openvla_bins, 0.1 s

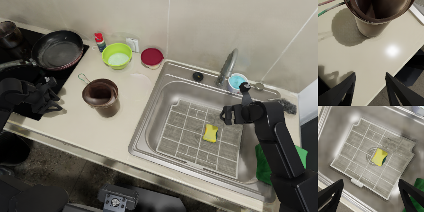R 280 36 728, -23 12 97, 97 -6 24, 90. L -414 -9 783, 46 26 85, 45 75 -48, 49. Base. Camera 860, 0 -47 -88

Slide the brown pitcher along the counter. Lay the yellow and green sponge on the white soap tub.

128 128 128 128 128 128 230 128 128 128 128 128 128 126 130 129 128
